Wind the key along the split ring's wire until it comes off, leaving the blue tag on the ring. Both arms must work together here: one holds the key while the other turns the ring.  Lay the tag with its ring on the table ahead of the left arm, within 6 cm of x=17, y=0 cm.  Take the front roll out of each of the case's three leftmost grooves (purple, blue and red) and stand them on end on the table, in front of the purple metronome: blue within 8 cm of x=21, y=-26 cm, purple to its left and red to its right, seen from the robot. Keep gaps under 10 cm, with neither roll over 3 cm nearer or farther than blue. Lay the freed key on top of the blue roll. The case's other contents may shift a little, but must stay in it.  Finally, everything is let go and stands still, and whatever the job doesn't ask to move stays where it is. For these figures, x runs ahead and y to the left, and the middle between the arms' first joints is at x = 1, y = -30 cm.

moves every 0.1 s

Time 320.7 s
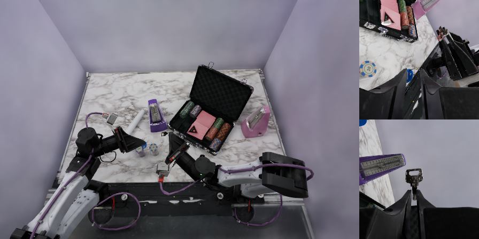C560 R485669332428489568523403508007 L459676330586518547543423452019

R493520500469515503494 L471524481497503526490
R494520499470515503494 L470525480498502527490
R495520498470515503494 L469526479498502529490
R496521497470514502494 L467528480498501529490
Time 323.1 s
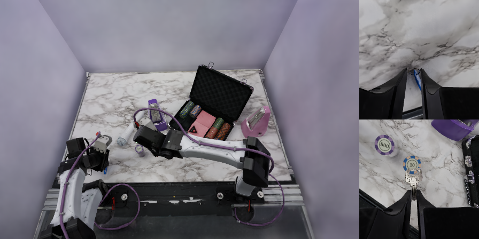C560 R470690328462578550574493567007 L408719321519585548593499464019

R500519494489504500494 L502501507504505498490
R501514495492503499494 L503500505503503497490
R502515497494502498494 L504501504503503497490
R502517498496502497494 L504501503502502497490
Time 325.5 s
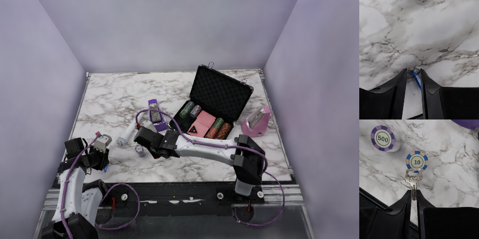C560 R469698327464582544576499565007 L408720323523583551592499461019

hold
R496504507 L500501499499500500522
R492509513 L500501499499500500522
R488513518 L500500499500500500520
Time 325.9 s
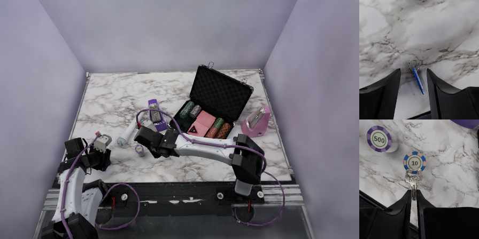C560 R470700328466583544577498564007 L408720323523583551592499461039

R483514520
R480509517502498503494
R477502514502497506494
R478497510503497507494 L500492500
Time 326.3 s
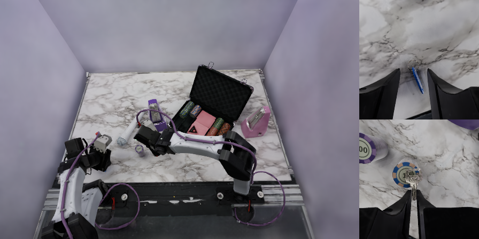C560 R469707332470585544578495563007 L408720323523583551592499461040

R480495508502497507494 L500483500
R483495505502497506494 L500471502
R485496504501497505494 L499459507
R487496502501497505494 L499463508
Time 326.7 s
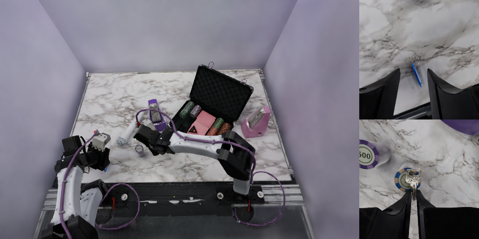C560 R468707333468584545578496563007 L408714323523583550592498461040

R487496502501497504494 L500468506
R487496502501497504494 L501474502
R487496502501497504494 L501473503
R487496502501497504494 L499473506
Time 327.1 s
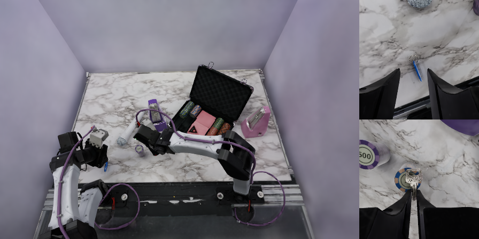C560 R468707333468584545578496563007 L409707324523583551592498461040

R487496502501497504494 L499480505
R489497502501498504494 L499483504
R491497501500498503494 L498484504
R494498501 L498482505
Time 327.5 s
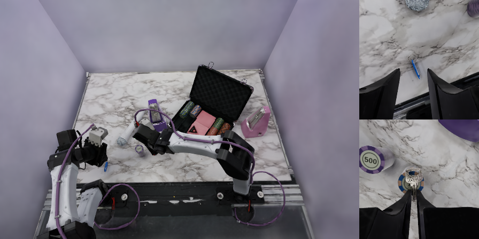C560 R466707334465582545577498564007 L409704324524583550592497460040

R497498500 L497481506
R497498500 L497484506
R499498500 L496485505
L496486505
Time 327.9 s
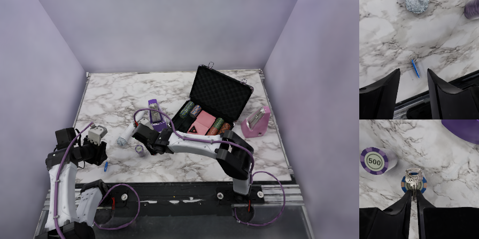C560 R464707334464582544576499565007 L410702324525583550592497460040

L496487505
L496488505502499502500
L496490505502499503500
L495490505502499503500
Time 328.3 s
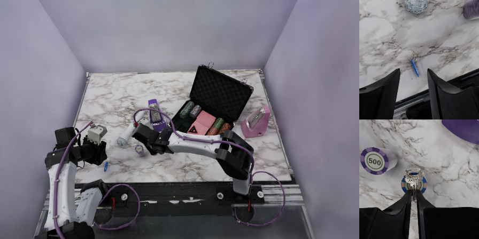C560 R464707334464582544576499565007 L410701324525583550592496460040

L495490506502499503500
L494490506502499503500
L495491505502499503500
L497496503
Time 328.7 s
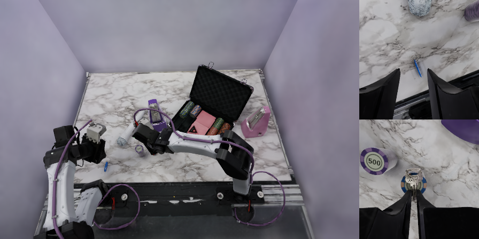C560 R465707334464582544576499565007 L409699325523583551592498461040

L498499501
hold
hold
hold
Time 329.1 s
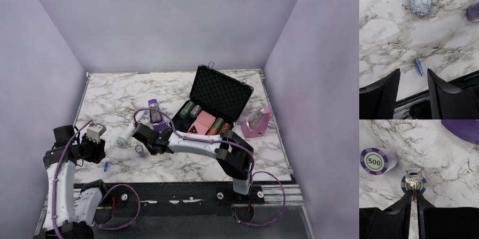C560 R465707334464582544576499565007 L409699325522583551592499461040

hold
R501499499500500500533 L500513494
R501499499500500500533 L500526487
R501499499500500500529 L501528487
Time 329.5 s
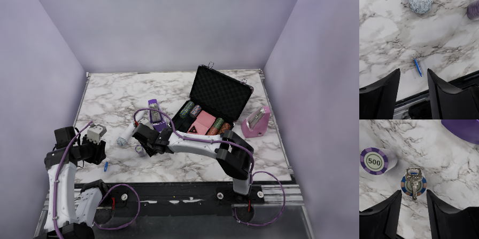C560 R465707334464582544576499565038 L409701324522584550592499462040

L501536483
L501538485
R503487498 L501543484
R505476496 L503543485501503498500
